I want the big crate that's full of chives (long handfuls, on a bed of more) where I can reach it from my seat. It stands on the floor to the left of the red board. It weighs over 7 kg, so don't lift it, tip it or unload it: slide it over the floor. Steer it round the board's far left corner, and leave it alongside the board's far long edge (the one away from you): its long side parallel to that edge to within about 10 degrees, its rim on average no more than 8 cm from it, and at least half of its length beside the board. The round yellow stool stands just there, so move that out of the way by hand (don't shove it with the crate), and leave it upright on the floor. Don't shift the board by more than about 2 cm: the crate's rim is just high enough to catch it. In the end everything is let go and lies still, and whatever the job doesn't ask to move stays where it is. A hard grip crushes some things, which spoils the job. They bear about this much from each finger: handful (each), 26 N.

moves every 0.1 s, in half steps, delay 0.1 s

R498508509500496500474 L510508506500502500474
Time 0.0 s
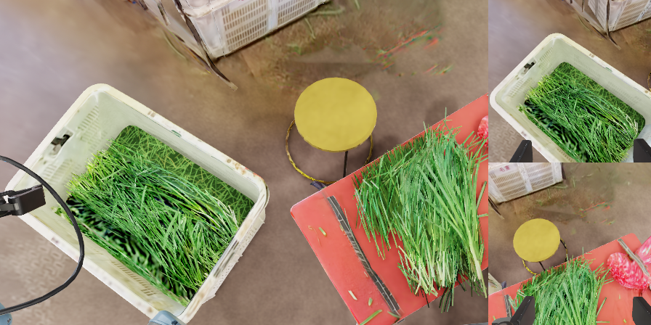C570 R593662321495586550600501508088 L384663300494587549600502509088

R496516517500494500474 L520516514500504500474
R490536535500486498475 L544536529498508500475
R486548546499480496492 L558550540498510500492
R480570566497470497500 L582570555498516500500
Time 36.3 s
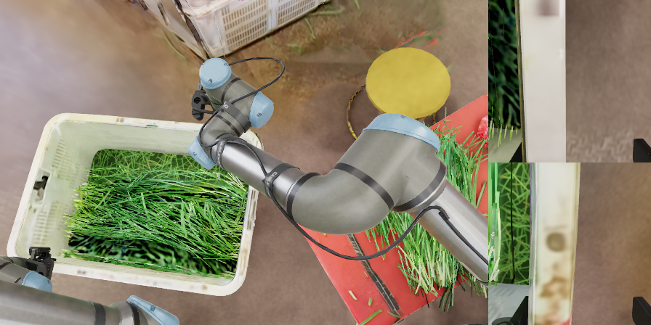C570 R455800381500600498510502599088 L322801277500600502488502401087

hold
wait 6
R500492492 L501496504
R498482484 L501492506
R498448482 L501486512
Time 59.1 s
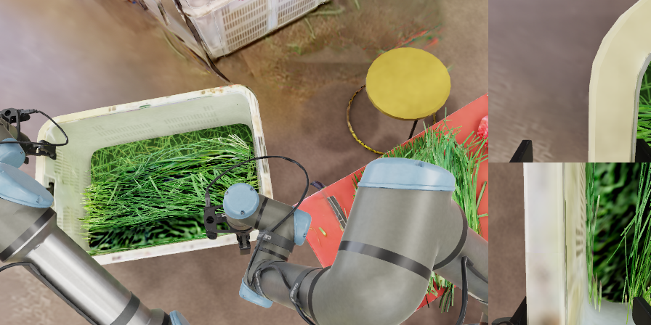C570 R459802305485599497487501599088 L304800365502600500600498510087

R502500510
R505498511 L498498498500498500500
R507496511 L499498496
R507494513500498500500 L499500496500496500500
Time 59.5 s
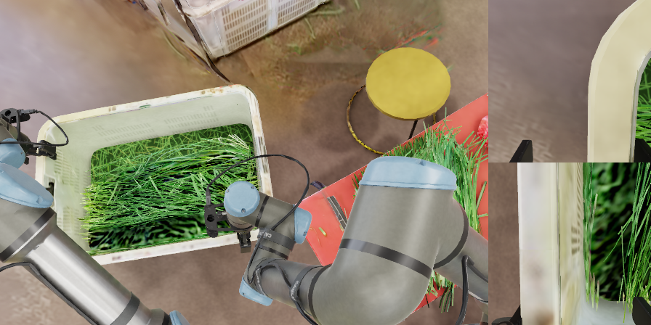C570 R459802307485599497487501599088 L304800365502600500599498510087

R506492515 L501500496
R504492519502498500500 L500500498500496502500
R508488525 L501500496
R503490524502498502500 L501500496500496500500
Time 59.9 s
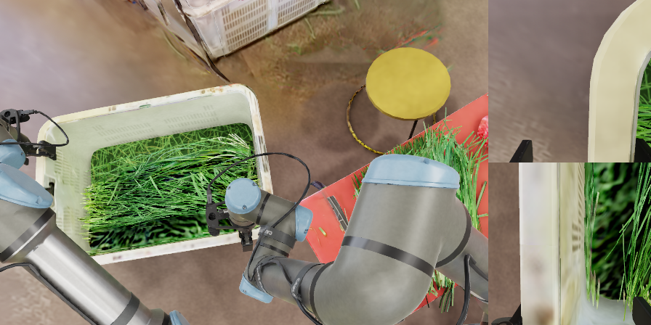C570 R460802307486599496486502599088 L304800365501600500599499512087

R509488531
R503492522502498502500 L502500498500496500500
R504488528 L500500498
R499488523502498502500 L501500496500496502500
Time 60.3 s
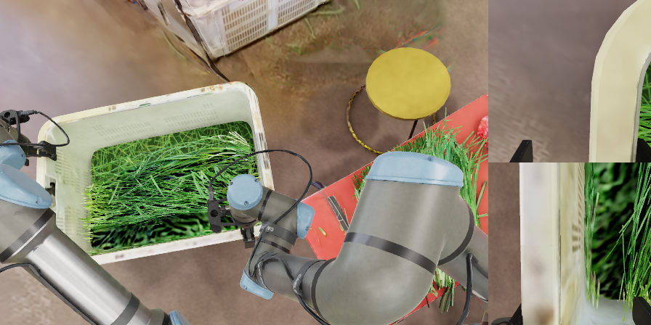C570 R461802308486599496485501599088 L304800364501600500599499514087

R506486534 L502500498
R505492521 L501500496500496500500
R505486530502498502500 L502500498
R507486531 L501500496500496500500
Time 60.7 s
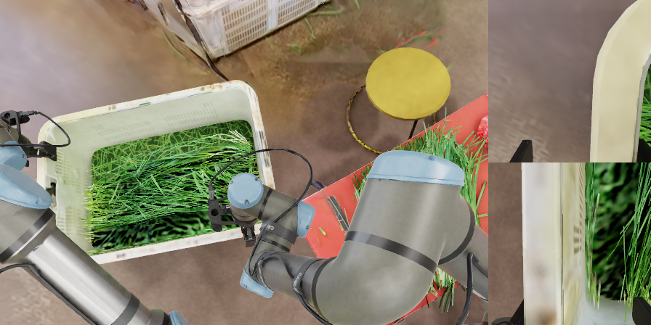C570 R462802311486599496483501599088 L304800364501600500599499515087

R501490522502498502500 L503500495
R499490523 L501500496500496500500
R499488523502498502500 L502500498500496500500
R499488523 L502500498
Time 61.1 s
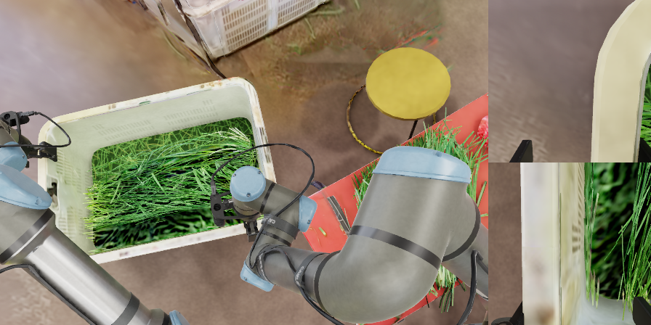C570 R464801313486599496481502598088 L305800363501600500599499517087

R501488524502498502500 L501500496500496502500
R501488524 L501500496
R500484529503498503500 L501500496500496500500
R503484532 L503500497500496500500
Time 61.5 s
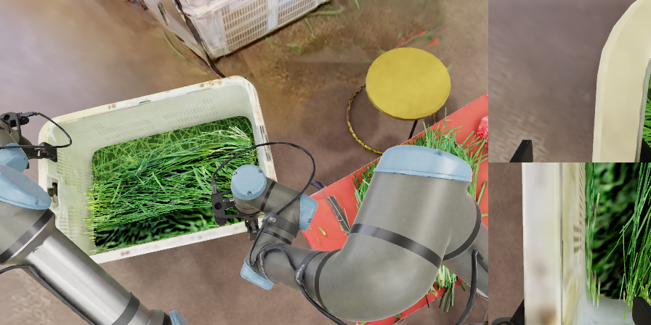C570 R465801315487599496480502598088 L305800362500600500598500519087

R501490522502498502500 L503500497
R499486521 L502500498
R502486526 L502500498
R501488520503500503500 L501500496500496500500
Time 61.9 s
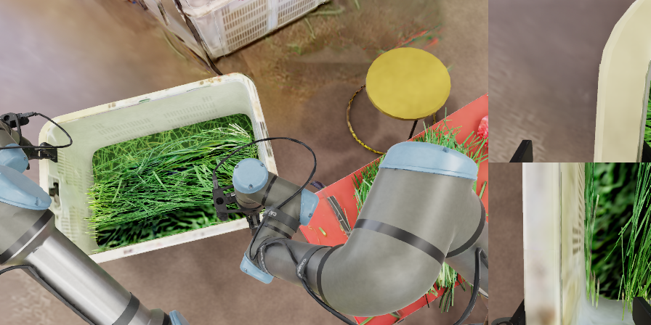C570 R465801317487599495479502598088 L305800362500600500598500521087

R504484528 L501500496
R502490518 L501500496
R507486529502498502500 L501500496
R502492518 L501500496
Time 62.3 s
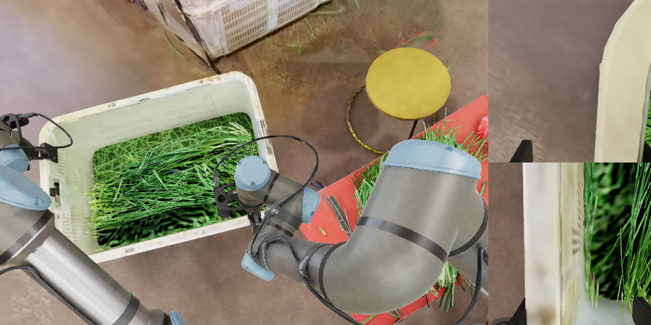C570 R466800318486599496478501598088 L305800361500600500598500522087

R508488525 L501500496
R502490518
R506486527502498502500 L501500496500498500500
R499492515 L501500496
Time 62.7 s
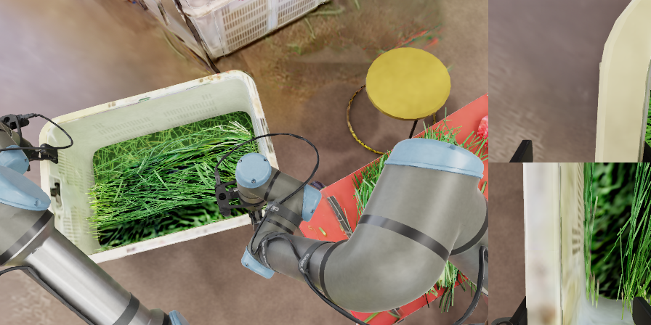C570 R467800319486599496478501597088 L306800361500600500598500522087

R502490518 L501500496
R501492514 L499500496
R500492516 L499500496500498500500
R502492518502498502500 L501500496
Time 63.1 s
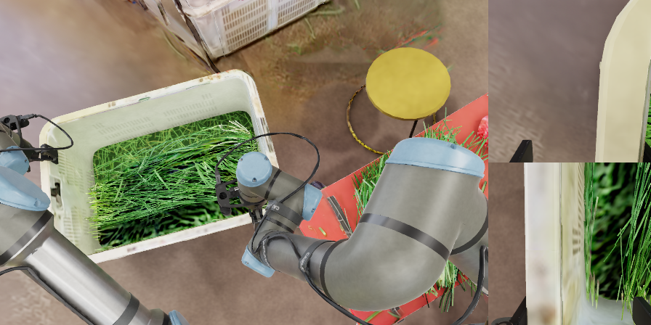C570 R467800320486599495477501597088 L306800360500600500597500523087

R502492518 L501500496
R500492516 L501500496500498500500
R500492516 L501500496
R499492515
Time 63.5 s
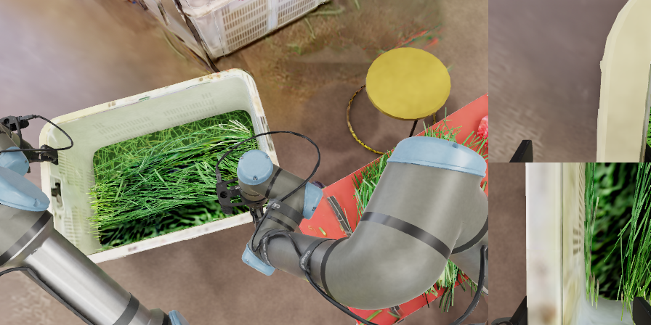C570 R468799321486599495476501597088 L306800359500600500597500524087

R497492513 L499500496
R498490517 L499500496
R500490516 L499500496
R500500500500500500500 L500500500
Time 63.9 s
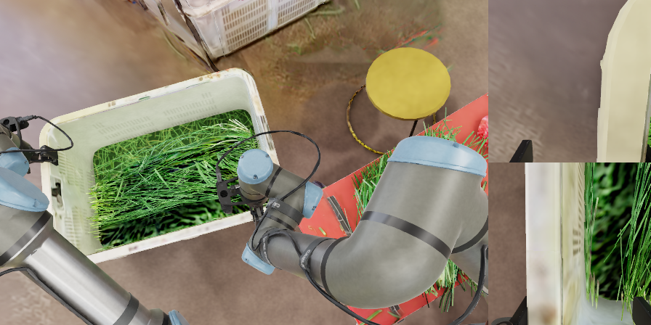C570 R468800321486599495476501597088 L306800359500600500597500524087

R500500500
R498504492
R499502496
hold
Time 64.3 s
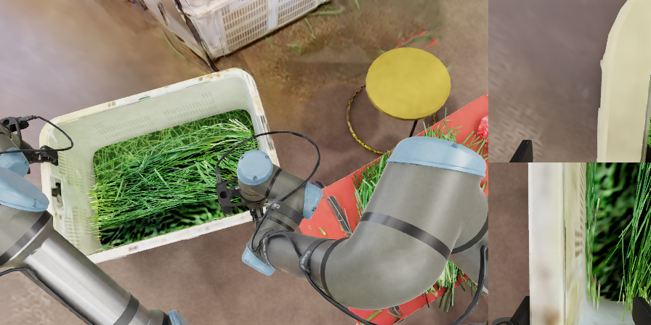C570 R467800321486599495476501597088 L306800359500600500597500524087

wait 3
R500514500 L503500503
R500526500 L505500505
R500522500 L507502503
R500508502 L504502499
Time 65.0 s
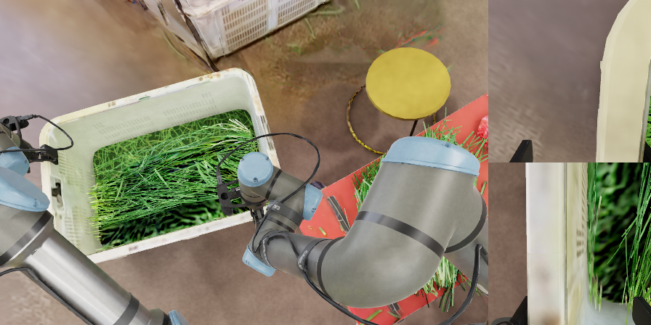C570 R468802321486599495476502597088 L306799359500600500597500524087

L502502498
R501500506
R501500506 L503502497
R502498508 L503502497
R502496508 L503500497
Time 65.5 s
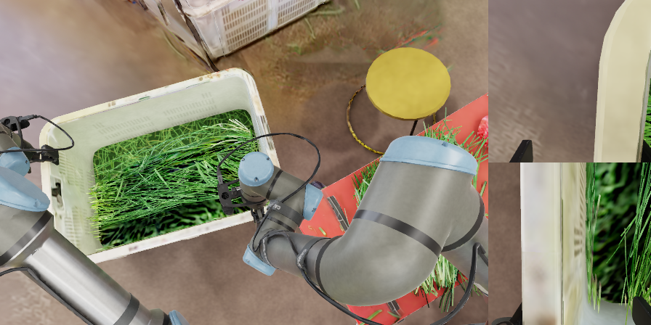C570 R468803321486599495476501597088 L307800359500600500597500524087

R503496512 L502498500
R503494512 L503498497
R504492516502498502500 L503498497500498500500
R504490519 L503498497
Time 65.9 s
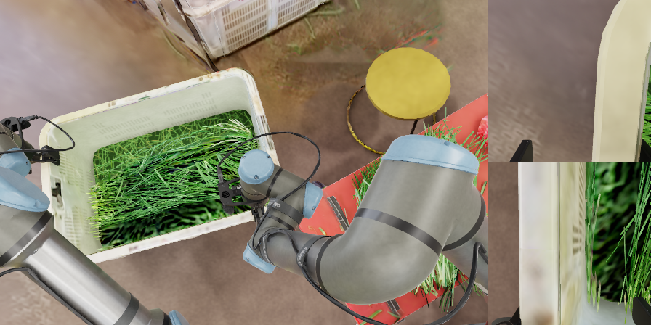C570 R468803322486599494475502597088 L307800358500600500597500524087

R503488524502498502500 L502500500
R507486529 L503500497500498500500
R501490522502498502500 L503500497
R503484530 L503498497500496500500
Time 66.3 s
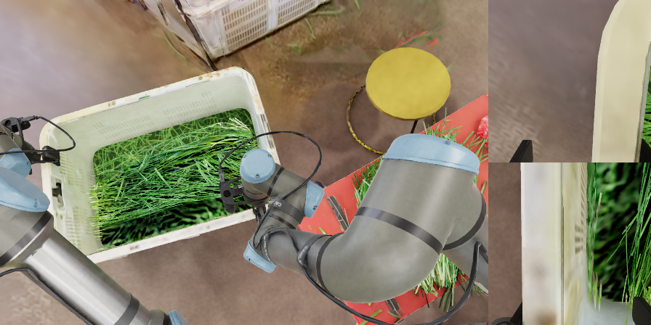C570 R469803323486599494474502597088 L308800358500600500597500525087

R501488520 L502498498
R503488524502498502500 L503498497
R501488524 L503500497500498500500
R498484529 L503498497
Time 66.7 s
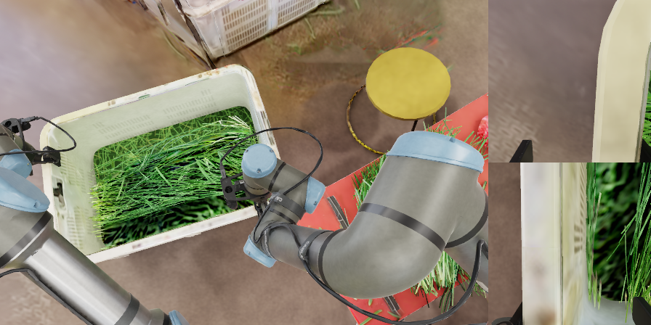C570 R470803325487599494473502596088 L308800358500600500596500527087

R501484531502496502500
R499488523 L503498497500498500500
R501488522
R501488522 L503498497500496500500
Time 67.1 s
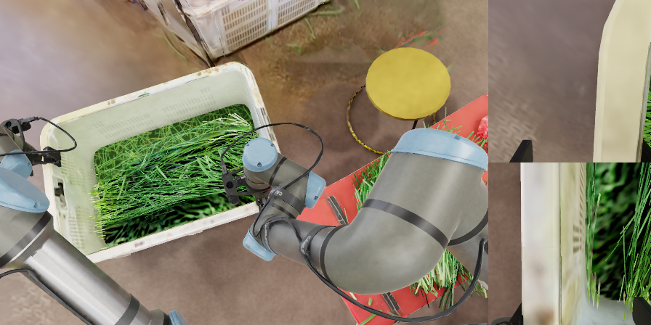C570 R471802328487599494471502596088 L309800357500600500596500528087

R501488522503498503500 L503498497
R500486527 L503498497
R503484530 L503500497500498500500
R498484527504498501500
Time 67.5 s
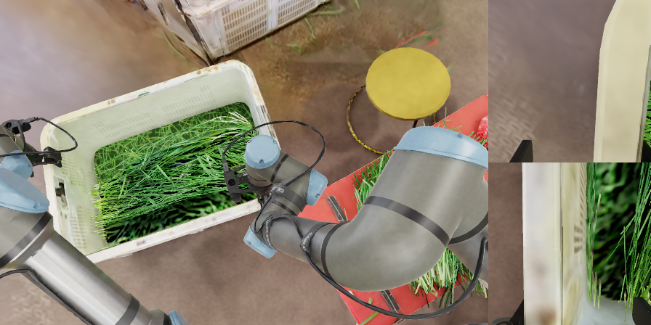C570 R472802329487599493470502595088 L309800357500600500596500529087

R504482536 L503498497
R501488522 L504498499500498502500
R501488522503498503500 L503498497
R499488525 L503498497500496500500
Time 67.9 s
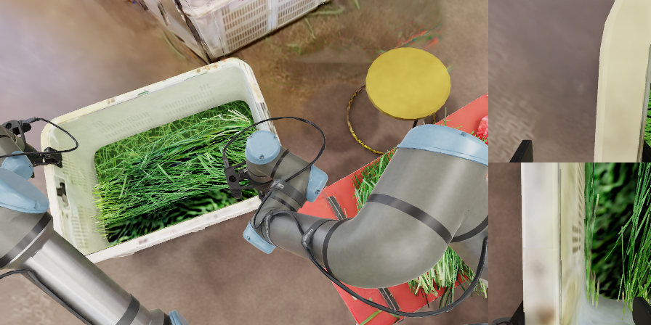C570 R473801333487599494469502595088 L310800356500600500595500531087

R498486525 L503498497
R501484531503496503500 L503498497
R500490516 L501500496
R499482525 L501498496500498500500
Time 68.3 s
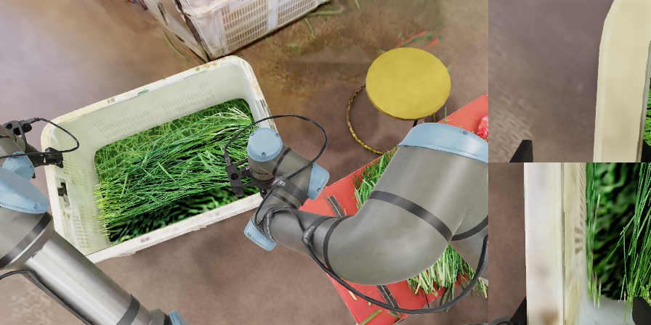C570 R474801334487599494468502595088 L311800356500600500595500532087

R502484526
R501484524 L502498498
R504482528502498502500 L503500495
R502488518 L503500495500498502500
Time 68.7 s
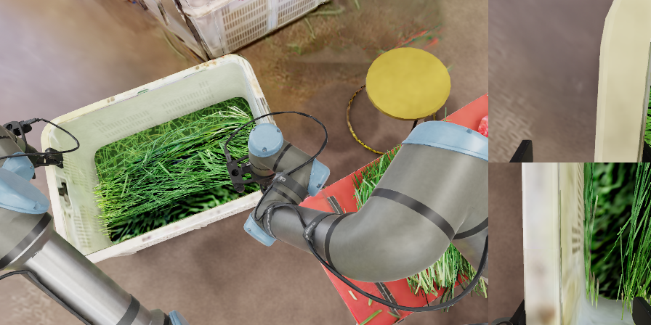C570 R474801335487599494467502594088 L311800355501600500595500532087

R504482528 L501498496
R500488518
R506484525502498502500 L502498498
R502490516 L502498498500498500500
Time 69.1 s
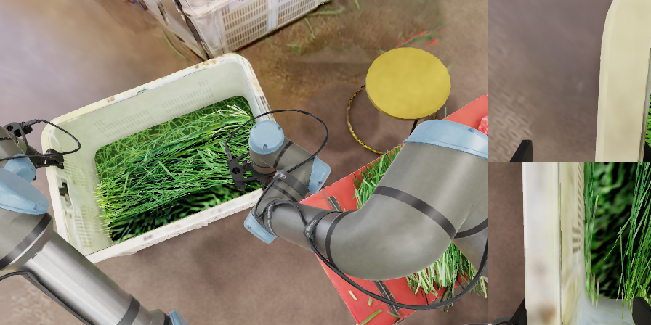C570 R475800337487599494467502594088 L311800355500600500594500533087

R503486522 L501498496
R502490516 L501498496
R502486518 L501500496
R499490515502498502500 L501500496
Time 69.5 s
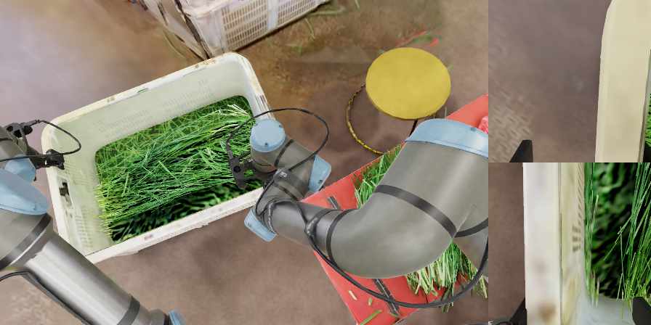C570 R475800338487599493466502594088 L312800354500600500594500534087

R501484522 L501498496
R500490516 L501498496500498500500
R498488519 L502498498
R501486522 L501500496
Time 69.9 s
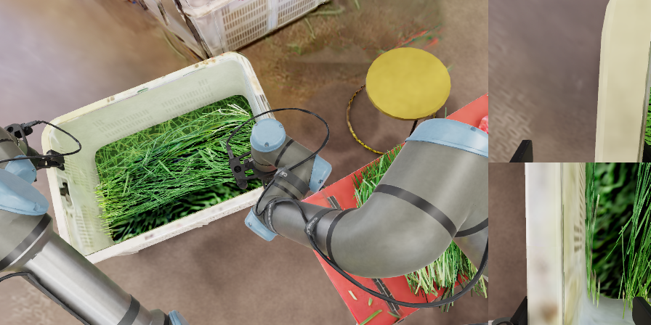C570 R476800339487599493465502594088 L312800353500600500594500534087

R498488517
R501484520
R498490509 L500498498
R498490509 L501498496
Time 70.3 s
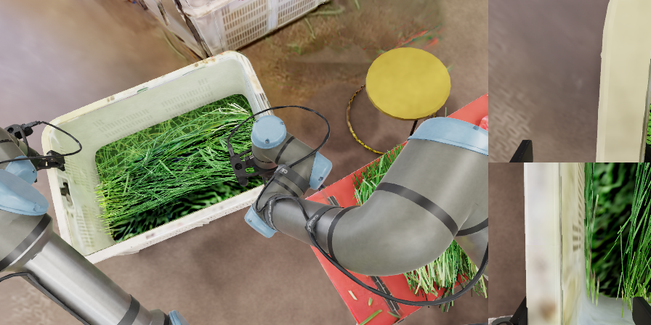C570 R476800340487599493465502594088 L312800353500600500594500535087

R500500500500500500500 L500500500
L500500500
R500500498
hold
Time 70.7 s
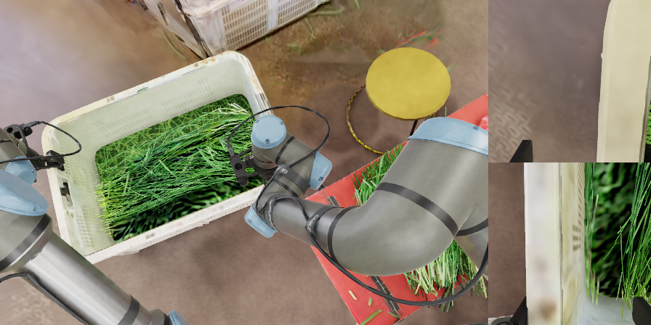C570 R476800340487599493465502594088 L312799353500600500594500535087

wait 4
R501494496 L506502499
R504490491 L511502495
R508472488 L519502492
R508460490 L523498491
R511436493 L526498480
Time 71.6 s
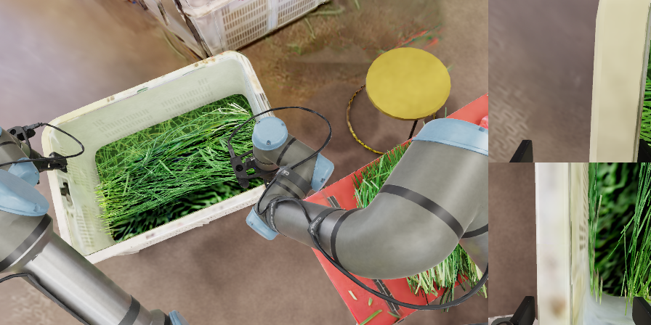C570 R477797338487599493465502594088 L315800351500600499594500535087

R514424497 L530498469
R512422534 L530498450
R509434568 L527498440
R499464605501510504500 L526498433
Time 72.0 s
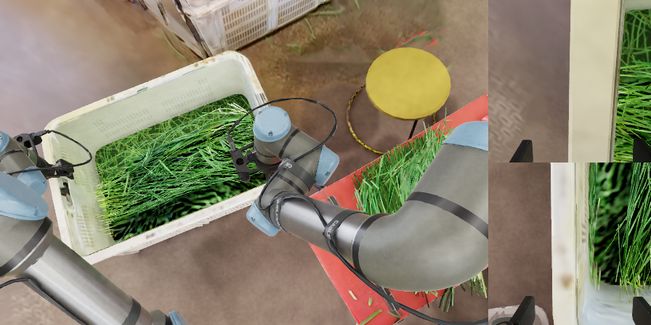C570 R479784340487599493465502594088 L320801344500600499594500535087

R493488614503522505500 L527500430
R489508623504544509500 L527498428
R489508623507560511500 L527500428
R492508625508580517500 L527498428
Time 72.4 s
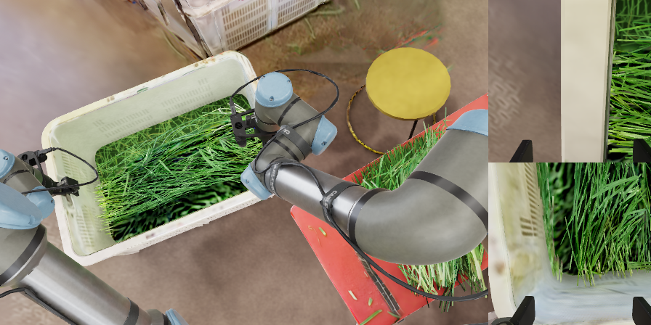C570 R477782364481598499488498599088 L326801330500600499594500535087

R490506625511588520500 L529500428
R492508625511598522500 L529498428
R490508625511600522500 L527500428
R492508617511600522500 L524500433
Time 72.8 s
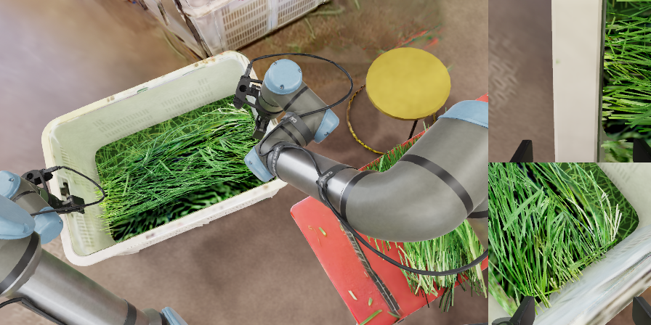C570 R476783384474595517539494592088 L332802318500600500594500535087

R492506610511596522500 L521500440
R496506589510586518500 L518498451
R497504575508576517500 L515498460
R497504550507552511500 L510498471
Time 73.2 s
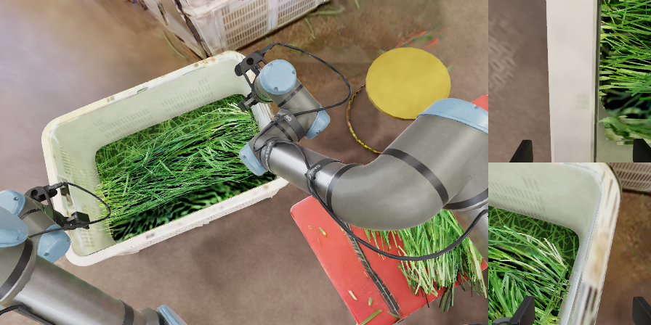C570 R474784403479590538584497554088 L336802307500600500594500535087

R496502538504536509500 L506498480
R498502517503516503500 L500498490
R500500508500508502500 L499498496
R500502500
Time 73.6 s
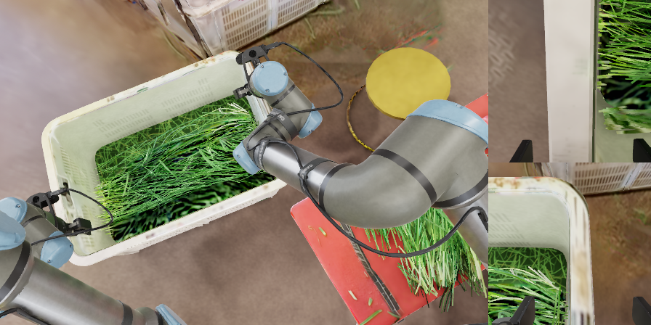C570 R474784409483588545594500535088 L337802304500600500594500535087

hold
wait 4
R498512509 L502500502
R497522515 L505500503
R496540526 L507500505
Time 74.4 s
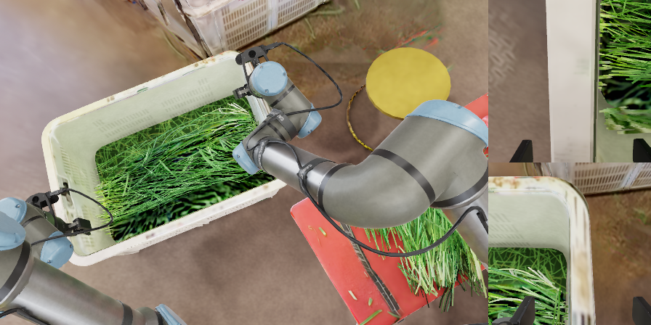C570 R474785409484588545594500534088 L337802304500600500594500535087

R496548528 L507500505
R496550528 L509500504
R498544525 L509500504
R499538523 L509500504
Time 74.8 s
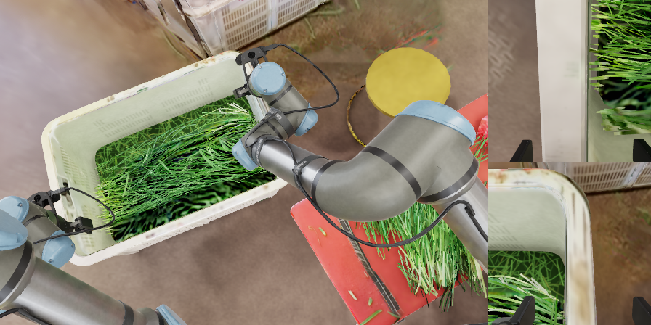C570 R473794414484588545594500534088 L339802304500600500594500535087

R501536522 L509500504
R506526519 L509500504
R510520516 L509500504
R511512514 L509500504
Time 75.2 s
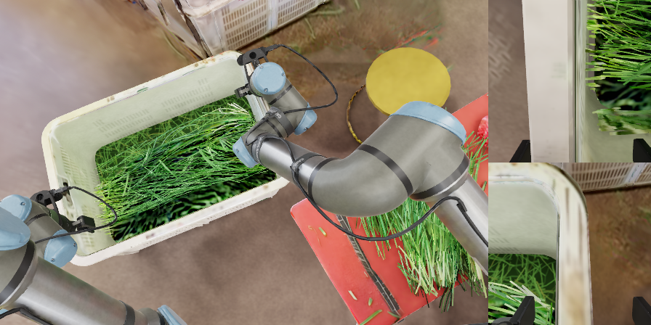C570 R473800418484588545594500534088 L340802305500600500594500535087

R511510512 L509500502
R508504508 L505500503
R505502503 L502500502
hold
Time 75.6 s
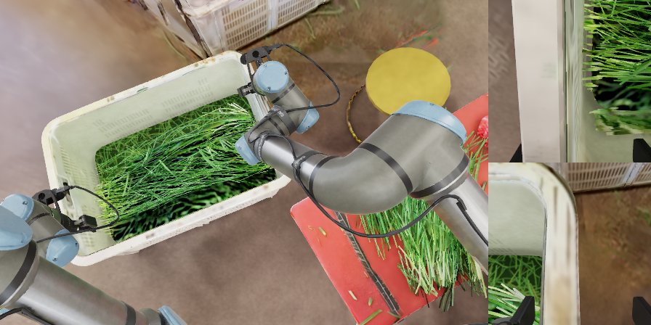C570 R475801419484588545594500534088 L341802306500600500594500535087

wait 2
R505500503 L502500502
R509500504 L504500501
R511500504 L504500501
R511500502 L504500501
R508498500 L506500501
